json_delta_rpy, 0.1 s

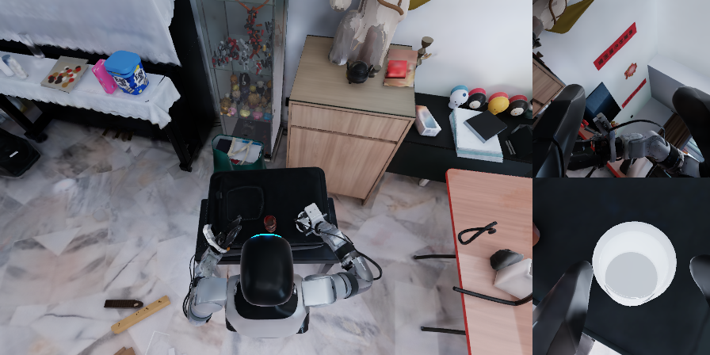R 322 -171 784, 61 29 -74, 49 -87 7, 68. L 253 92 926, 54 -66 52, -72 -5 69, 60. Camera -134 -16 1846, 53 1 -85, -1 -100 -2

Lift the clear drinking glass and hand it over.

{"right": {"position": {"x": 1.0, "y": 0.7, "z": -1.2}, "grip": 1.00}}
